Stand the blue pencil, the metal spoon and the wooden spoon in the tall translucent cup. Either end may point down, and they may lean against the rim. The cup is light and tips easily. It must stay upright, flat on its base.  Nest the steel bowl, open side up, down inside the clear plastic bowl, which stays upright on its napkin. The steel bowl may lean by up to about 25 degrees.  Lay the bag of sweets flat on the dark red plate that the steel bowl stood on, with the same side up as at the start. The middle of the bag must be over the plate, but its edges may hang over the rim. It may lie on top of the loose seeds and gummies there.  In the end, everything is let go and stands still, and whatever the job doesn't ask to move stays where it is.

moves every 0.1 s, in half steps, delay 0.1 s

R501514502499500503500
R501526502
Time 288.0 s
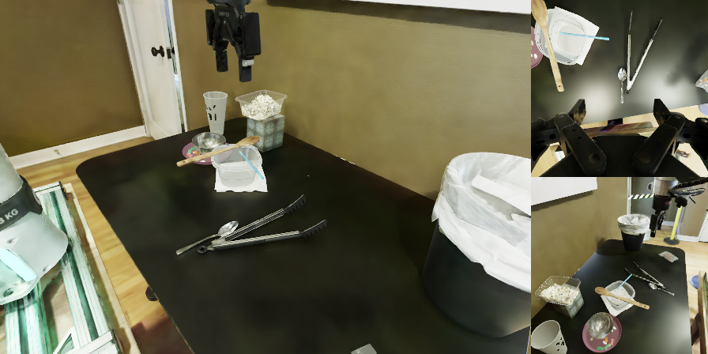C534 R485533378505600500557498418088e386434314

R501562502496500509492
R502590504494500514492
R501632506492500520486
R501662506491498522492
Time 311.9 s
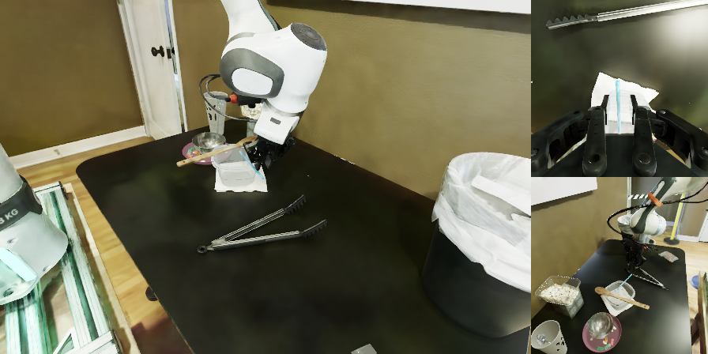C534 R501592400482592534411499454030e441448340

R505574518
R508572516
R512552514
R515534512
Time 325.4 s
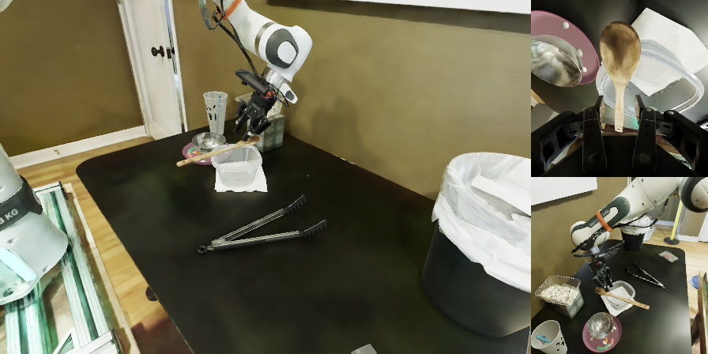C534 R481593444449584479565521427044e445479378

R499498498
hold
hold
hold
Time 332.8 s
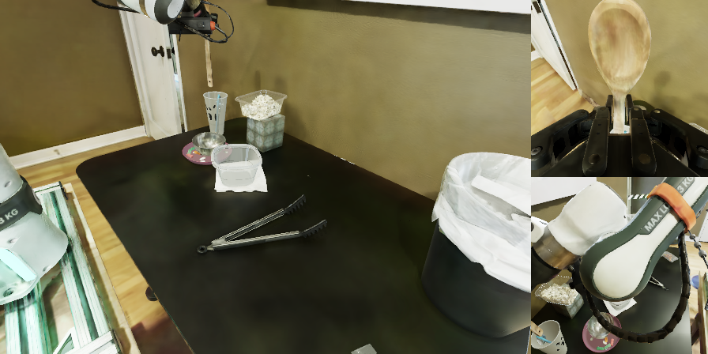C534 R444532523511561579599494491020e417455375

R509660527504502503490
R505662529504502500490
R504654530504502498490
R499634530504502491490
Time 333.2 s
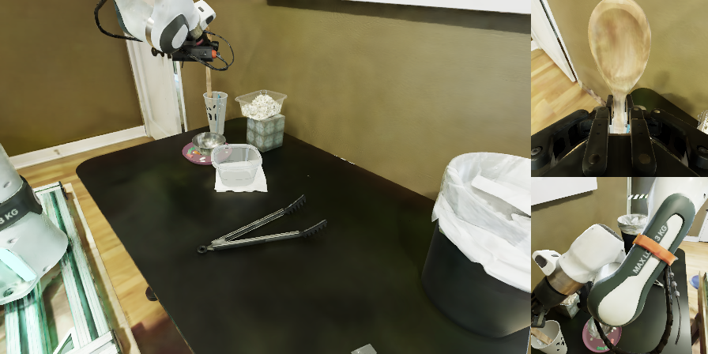C534 R444555523510563577599495491020e421463382

R493618530504502487490
R491598527503500483490
R492584524503500483490
R498560519504502485490
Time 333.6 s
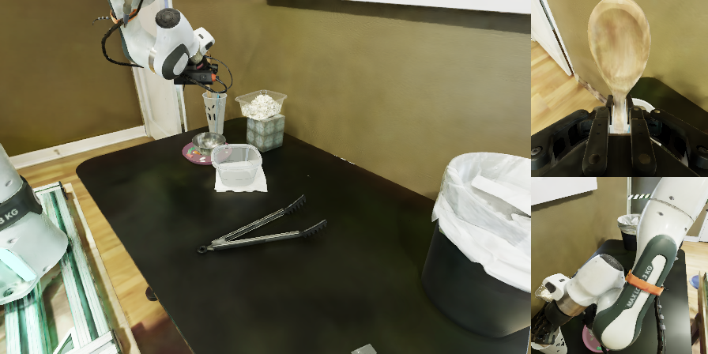C534 R442572524512564576599491492020e421472389

R504542513505502488490
R508524512506502490490
R509512509505502493490
R510506511505502493490
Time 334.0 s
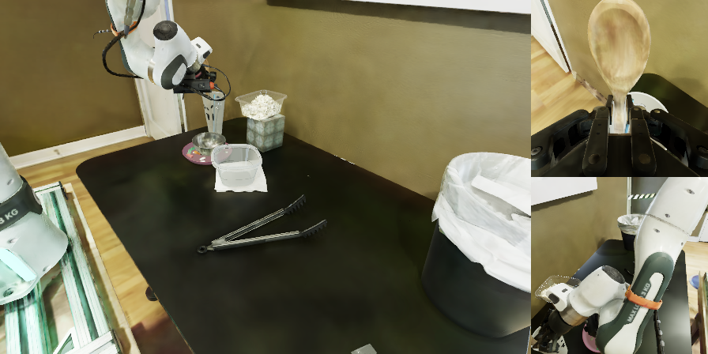C534 R441576524513564576599489492020e420476391

R510504511505502493490
R509506509505502493490
R509506509505502493490
R506508508504502494525
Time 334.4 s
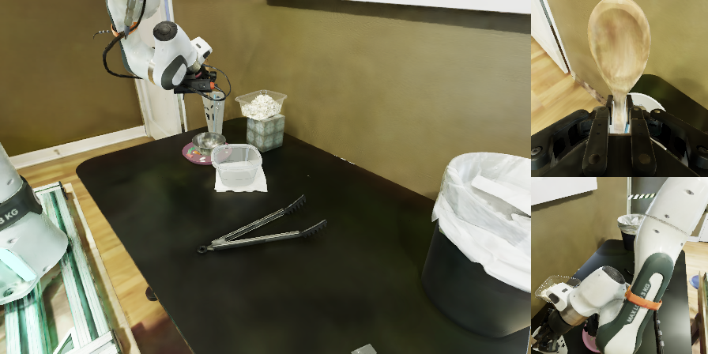C534 R441576524514563577599488492020e420476392

R504508507503502496525
R499504507501502497525
R500502504500502500516
R501500502500500500507
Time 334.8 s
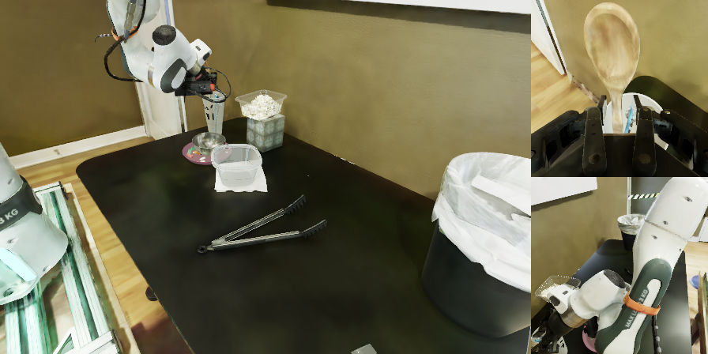C534 R442577525516561577599486491045e419478393

hold
hold
hold
hold
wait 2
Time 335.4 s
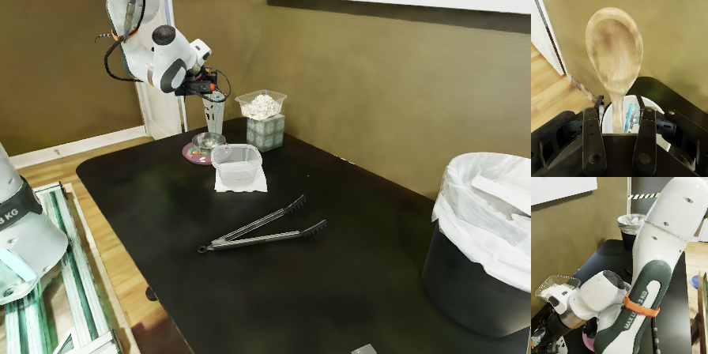C534 R442577525516561577599486491045e418479393

hold
R495500498
R495500498
R493500499
R495500498
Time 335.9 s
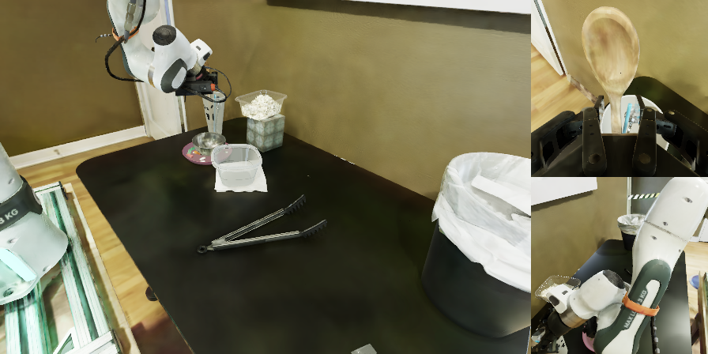C534 R442577525516561577599486491045e418479393

R496500497
R498502496
R500502496
hold
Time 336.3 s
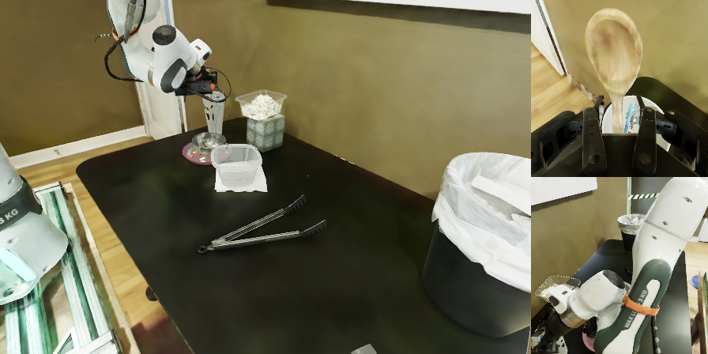C534 R442577525516561578599486491045e419478393

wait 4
R498490492
R496482484
R495466462498502501500
R494450443496502502500
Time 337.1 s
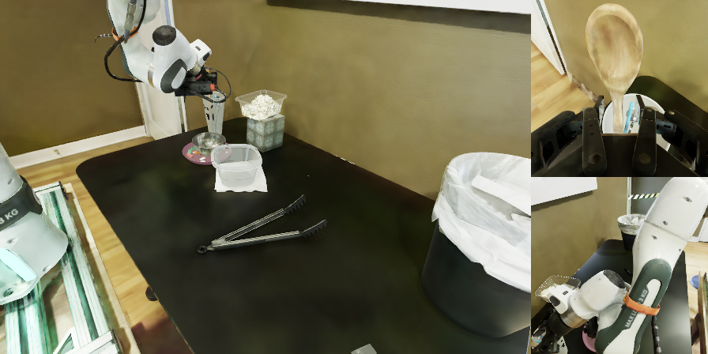C534 R442577524516562577599486491045e419477392

R505450412487506509500
R517456386476508514500
R539492360457514526500
R558520343443518533500
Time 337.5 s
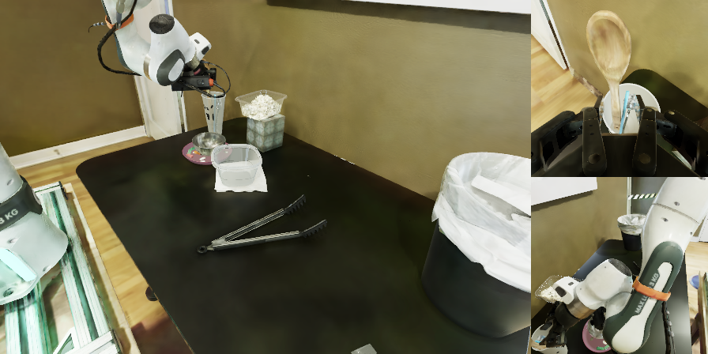C534 R443573515514567573599489491045e419469387

R569550331433520540491
R577568327429524542491
R577584332429524542490
R574594340431526541500
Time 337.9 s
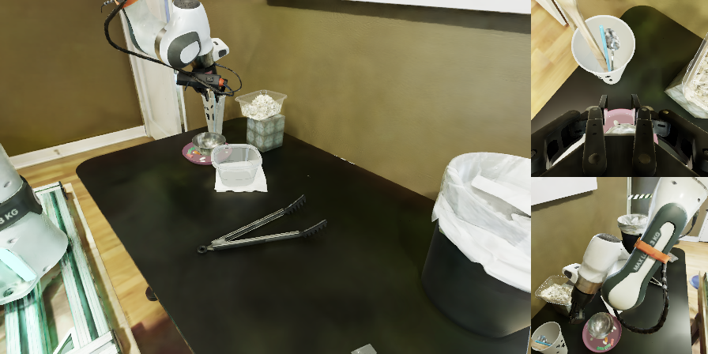C534 R455584488502592540599505484035e423459377

R562590366440524537500
R555582392449522532500
R539566431464516522500
R529554456474512515500
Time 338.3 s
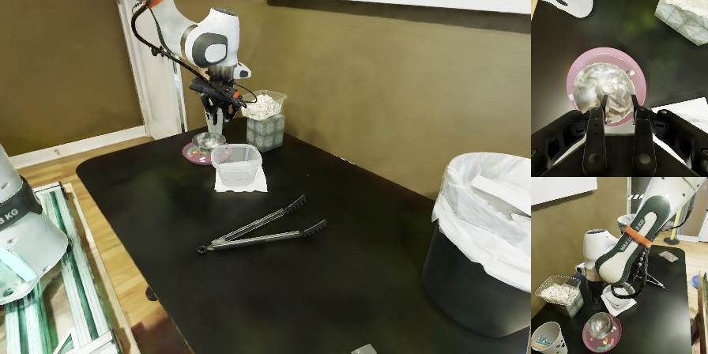C534 R463596465486598512595516473032e428460375

R517534485486510507500
R509518504492508502500
R508506516496506500500
R507500519
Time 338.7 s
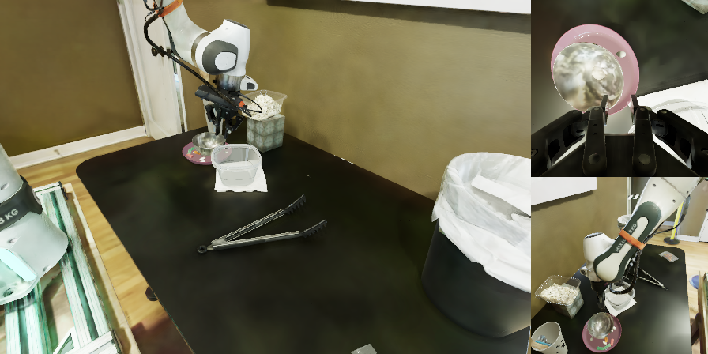C534 R464601460483598506594518470032e430462376

R508498521
R507500519
R506502517
R505504511
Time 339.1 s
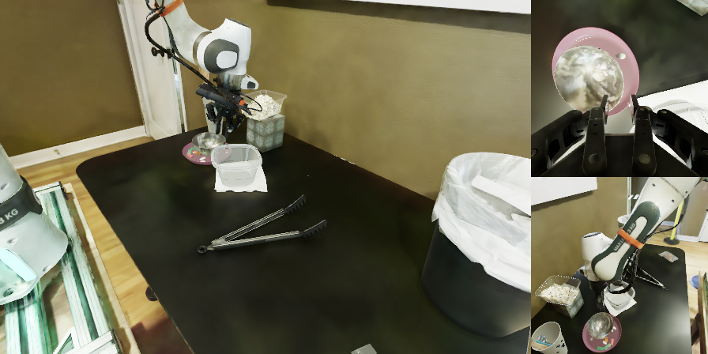C534 R465600462483598506593518468032e430463377

R503504505
hold
hold
hold
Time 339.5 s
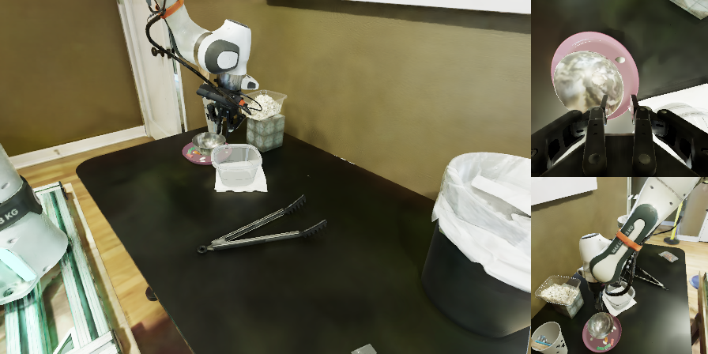C534 R465601463484598506593517468032e430464378

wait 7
R498508501
R497520504
R493546508
R491572513
R491576513
R492572515
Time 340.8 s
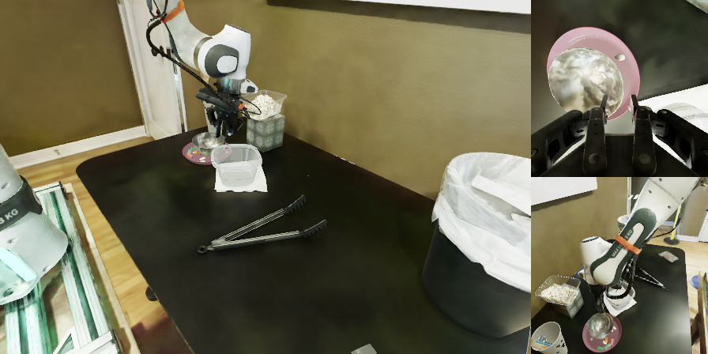C534 R464605462483598504593517468032e430466379

R496550513
R498528514
R501512515
R501506515506500499500
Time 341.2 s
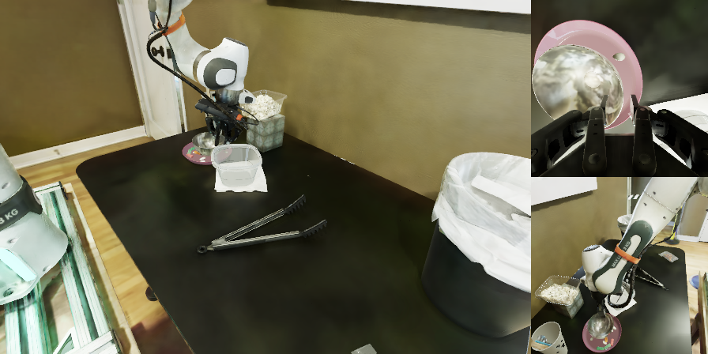C534 R463612462483598503593517468032e431470382

R501506515506500499467
R500506513506500499467
R501506511504500500471
R501506506503500501481
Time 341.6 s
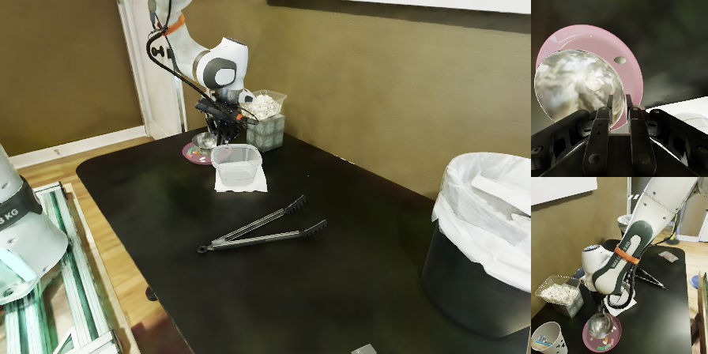C534 R463612463484599505593517468009e432470382

R501506502503500501491
hold
hold
hold
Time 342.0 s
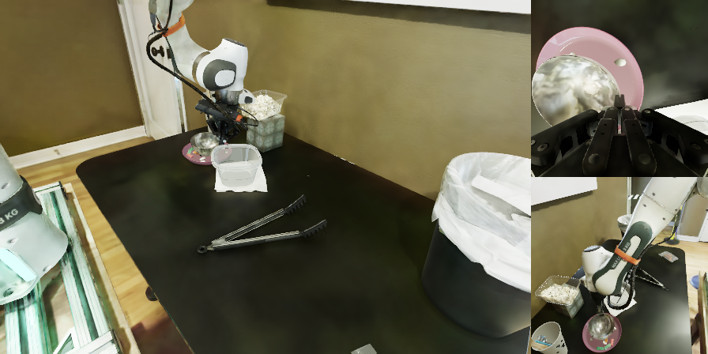C534 R463613464484598506593517468002e432470382

hold
hold
hold
hold
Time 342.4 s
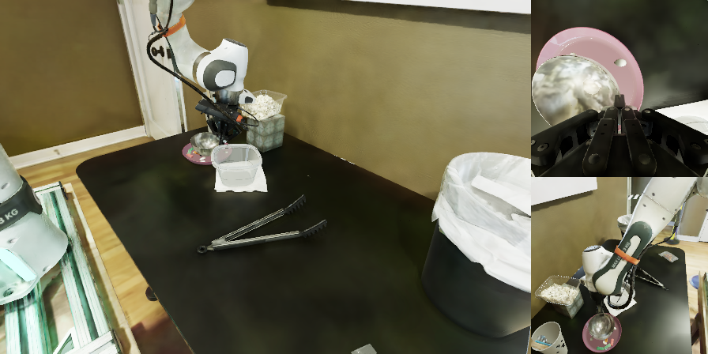C534 R463613464484598506593518468002e432469381

R499494498
R498484496
R501460488
R504434480500502500497
R512394462498504501497
R516360443498506501497
R527338415496510502497
R536330393496512500497
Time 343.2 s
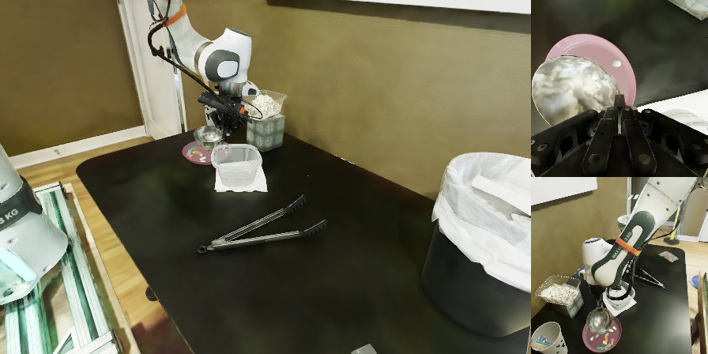C534 R468601462485598508593517466003e431463376

R550350372492516497497
R560372360491518496497
R569414351488518490497
R574448349486518485497
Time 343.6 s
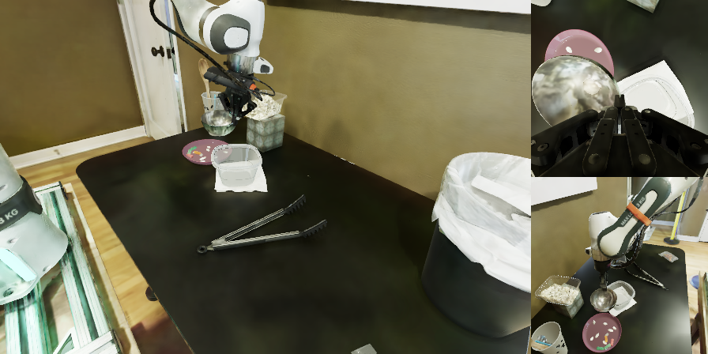C534 R480583448488599509590515458003e429452365

R565480358483518484497
R556498376484518481497
R534502407487514484497
R518500428491510487497
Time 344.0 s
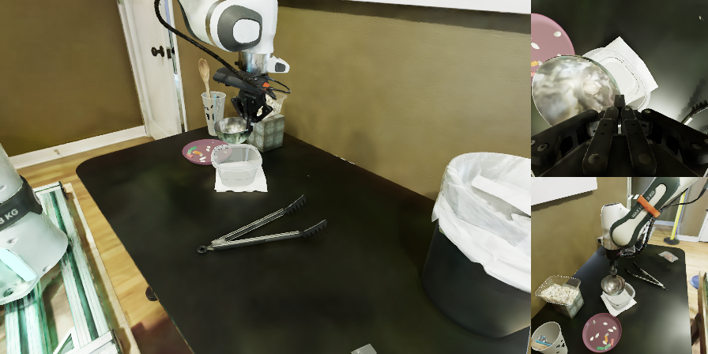C534 R491583431495600504588506452003e428448360

R502492454494508492497
R494482470495506494497
R491476478496504496497
R491474482496504496497
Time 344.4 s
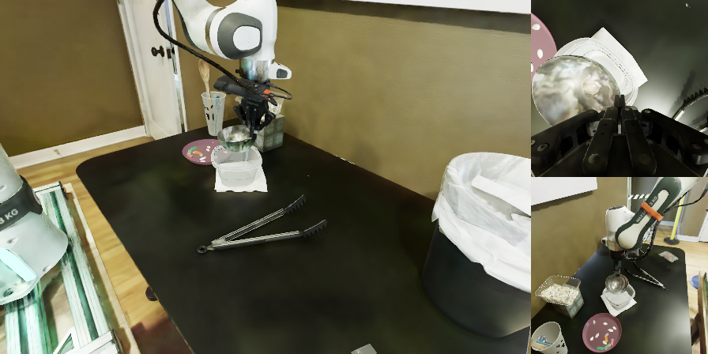C534 R493586426498600501587502450003e428448359

R491474482498504496497
R491476482
R490478485
R492484488
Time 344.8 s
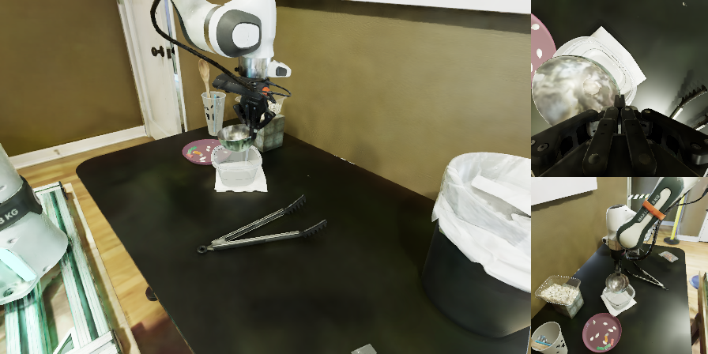C534 R493584425500600501586501449003e427447358

R495492494
R496498497
hold
R503506501
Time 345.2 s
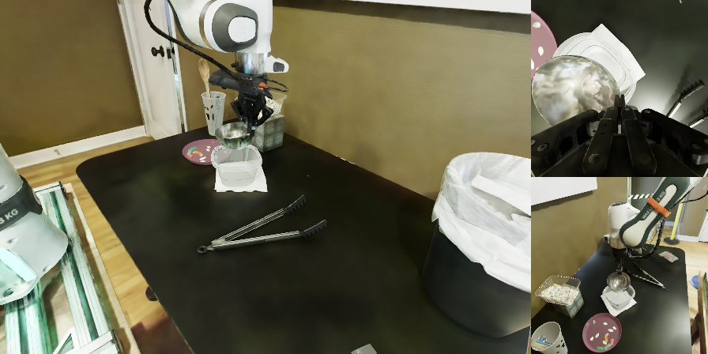C534 R492582424500600501586500448003e425445356

R504504503
R504504503
R504504503
R504504503
R504504503
R504504503
R504504503
R504504503
R504502504
R504500504
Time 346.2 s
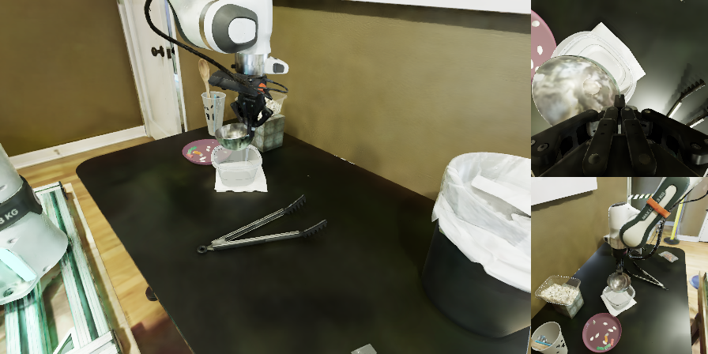C534 R492582424500600500586500448002e426446356

R504500503
hold
hold
hold
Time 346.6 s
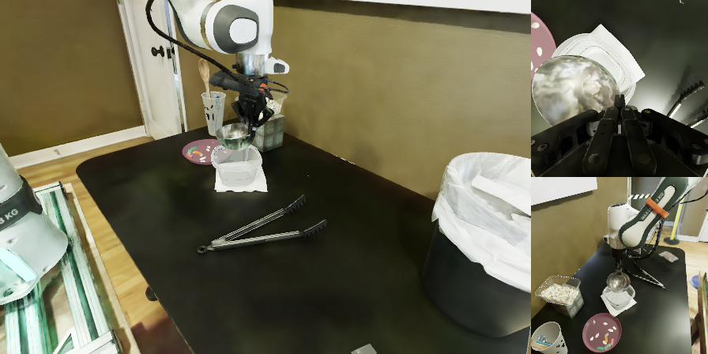C534 R492583424500600500586500448002e426446357

hold
R501512502
R504524503
R506556508
R511586513
R513610516
R511626517
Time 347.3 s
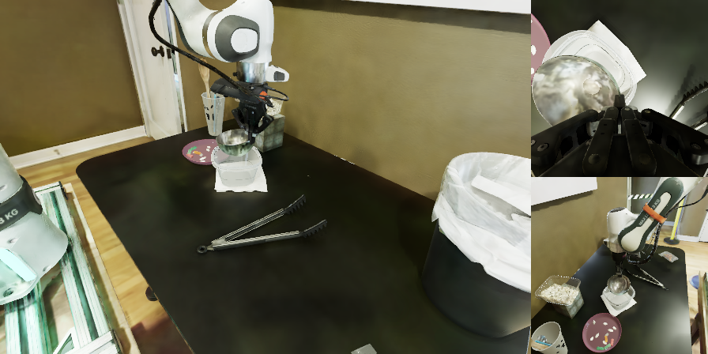C534 R493591424500600498586499448002e429450361

R507618514
R503604514
R502572513
R499546512
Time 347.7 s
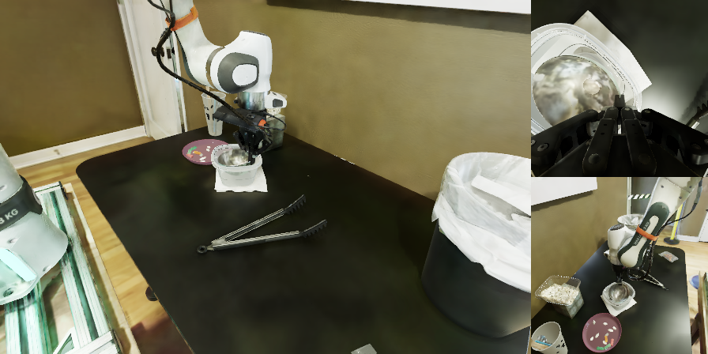C534 R493608423500600497586499449002e435458368

R498522510506500499497
R496506511506500499497
R496504509506500499497
R496504509506500499497
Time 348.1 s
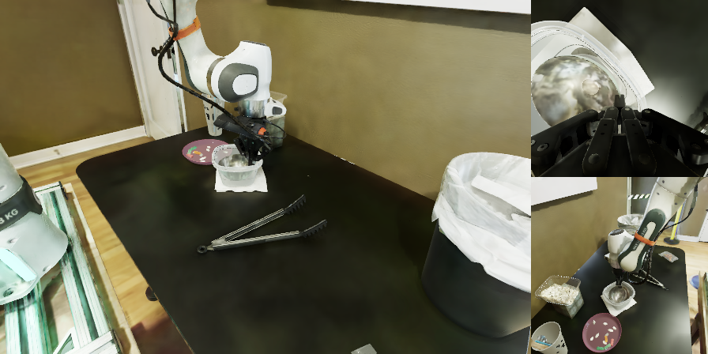C534 R493610424500600497586499449003e436460370

R492504511506500499514
R488504513506500499509
R488504508505500502508
R491504504
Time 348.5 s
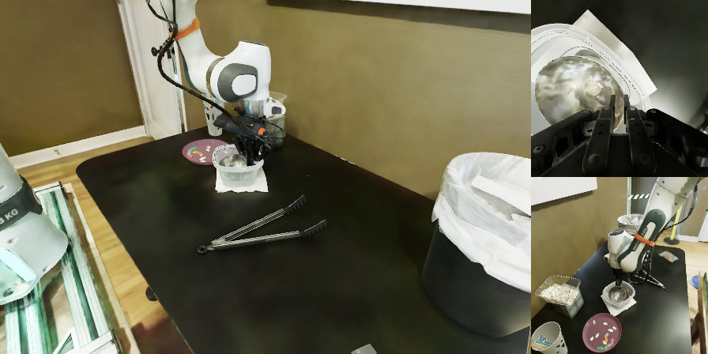C534 R493610425500600498586499449011e436460370

R492504502
R494504501
R494504501
R494504501
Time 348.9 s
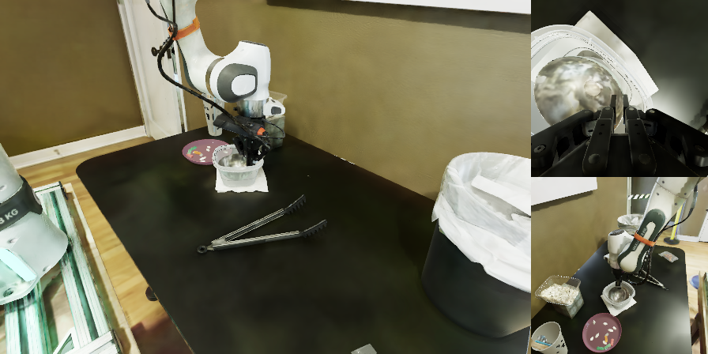C534 R493610425500600499586500449011e436460370

R495502498
R495502498
R496500497
R496498497
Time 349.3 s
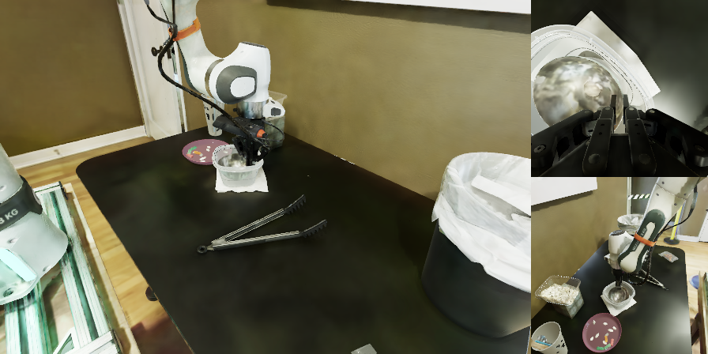C534 R492611425500600500586500449011e437460370

hold
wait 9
R497486499
R496476497
R495448494
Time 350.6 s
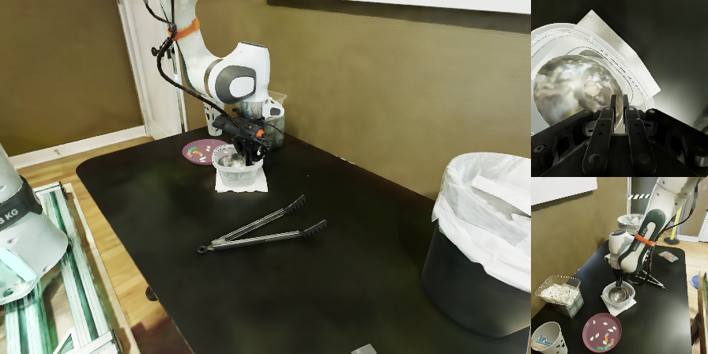C534 R492610425500600501586500449011e436459369

R493424490
R498402474498504501500
R507390456498506501500
R528402421499514503508
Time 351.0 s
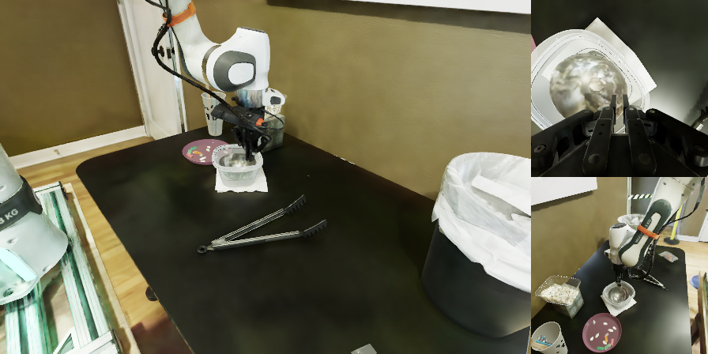C534 R492601425500600502586501448011e433454365

R546418392500520504508
R565448353501528506513
R577472332501532506507
R577490316501534506513
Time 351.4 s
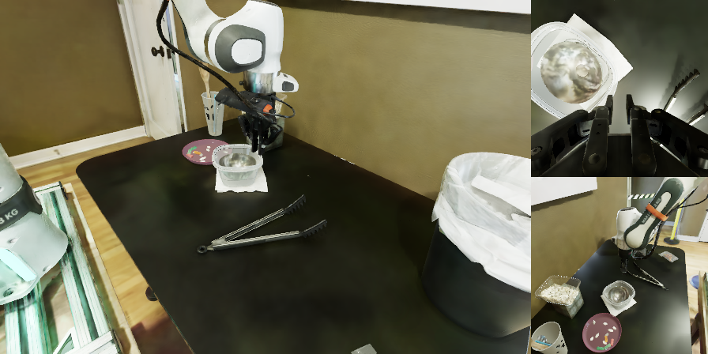C534 R501589407499600504578503438027e431447353

R574500313501536506508
R569506316503534505514
R566508319504534503508
R564512320503534501513
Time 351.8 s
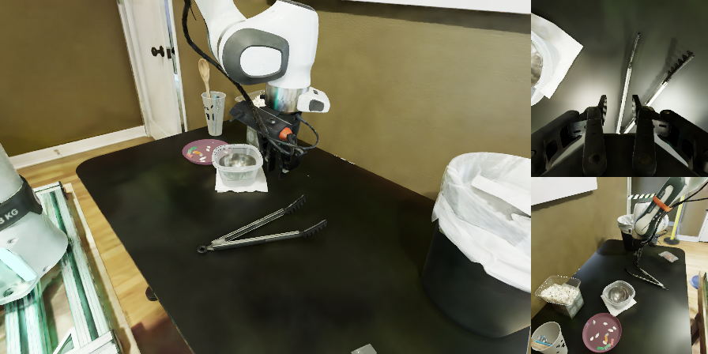C534 R511589382497600505567506426040e433445345

R564516320500534500508
R564524320499534498513
R566532319498532496507
R567542317496532497510
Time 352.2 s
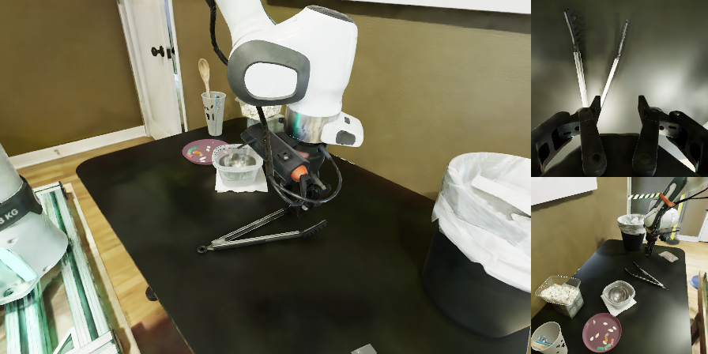C534 R519591354498600507553507415056e437445338

R568552314495532498505
R570560315493530499508
R575566315493530499500
R575572315491528500500
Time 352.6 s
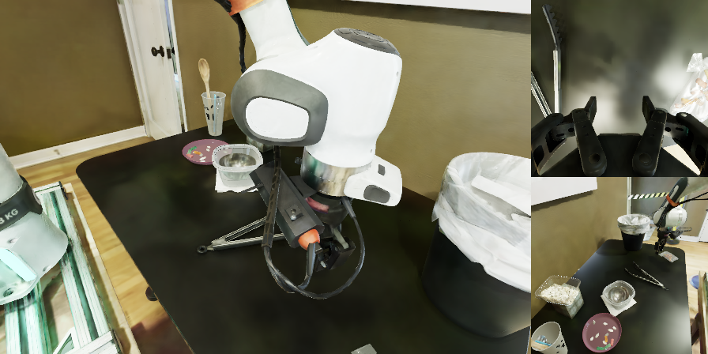C534 R526596322500600506536506407066e445449330

R575576315489528501500
R569574331489524501500
R563572350489522501500
R552560389492516502500
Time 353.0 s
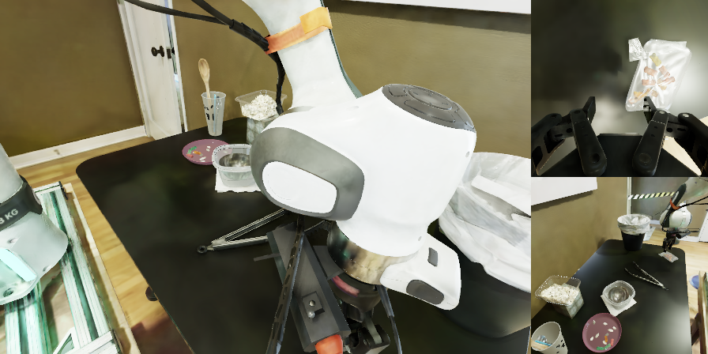C534 R532604296500600503522503402066e454456324

R541548421494510501500
R533534454496506500500
R529522477
R525514487
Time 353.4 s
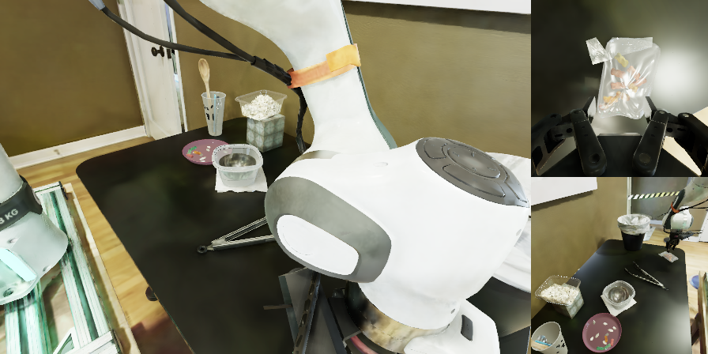C534 R535609287500600501517501401066e459461321

R522512491
R520512490
R518512491
R516512492
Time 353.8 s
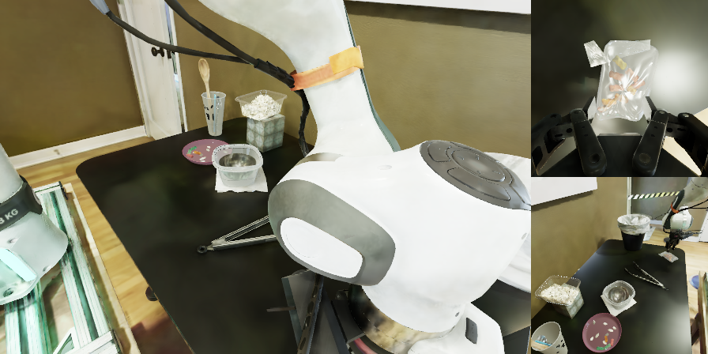C534 R536609287501600501517501401066e460462321

R512510492
R506506495
hold
hold
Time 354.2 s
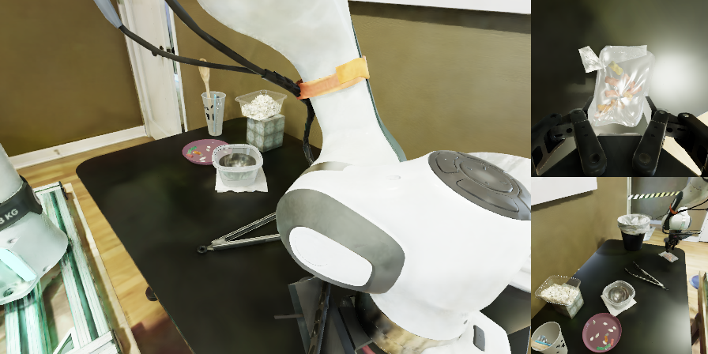C534 R538611286501600500517500401066e462464321

R497496504
R496496504
R496496504
R495496503
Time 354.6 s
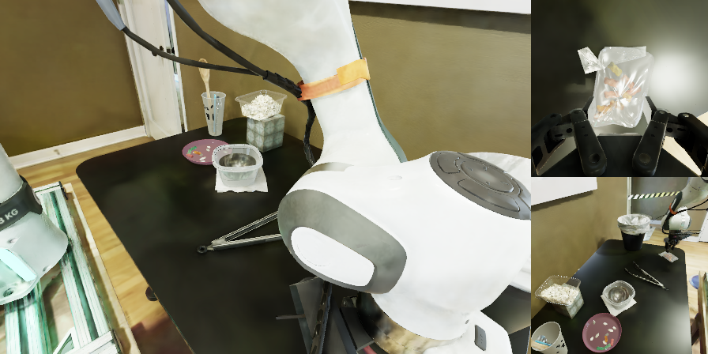C534 R538611286501600500517499402066e462464322

R496496502
R496496502
R496496502
R498496501
R498508501
R500518500
R502544499
R504570498
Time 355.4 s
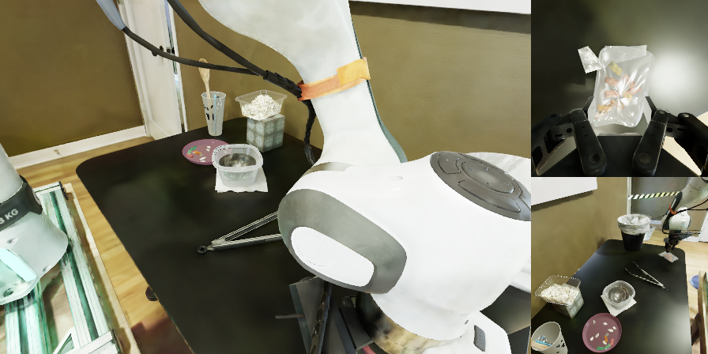C534 R537611286500600500517500401066e462465322

R504576498
R507574496
R508554494
R510534493
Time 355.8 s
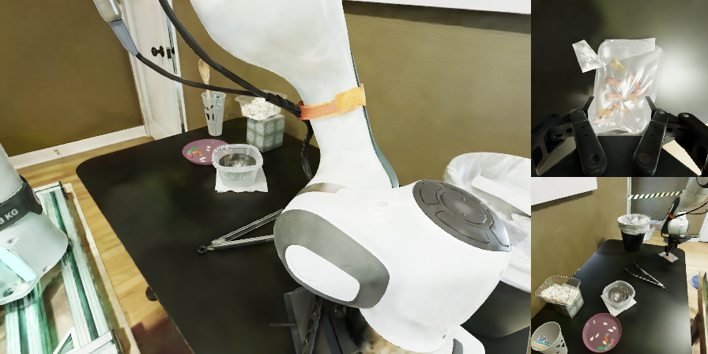C534 R535619287498600500516500401066e465469322

R513520494500496496500
R513512496500496496500
R513512496500496496460
R512512496500496496460
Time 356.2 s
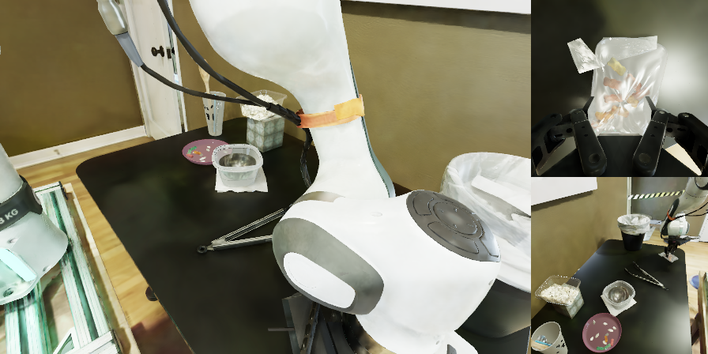C534 R535621287498600500515500401063e466470321

R512514496500496496460
R509512496500496496460
R507512496501498497460
R505508497499498498467
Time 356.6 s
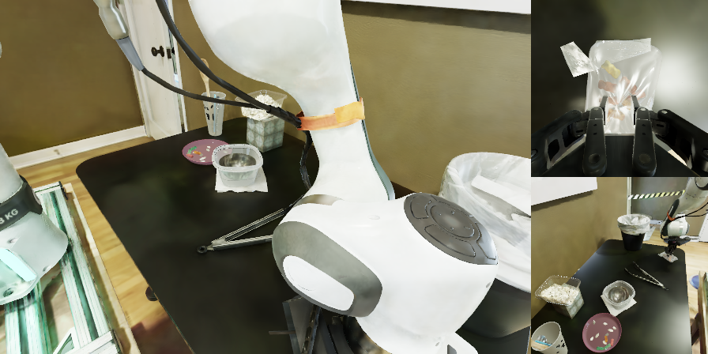C534 R536622286500600500517500401031e466471321

R504502498500500500468
R503500501500500500468
R501498502500500500468
hold
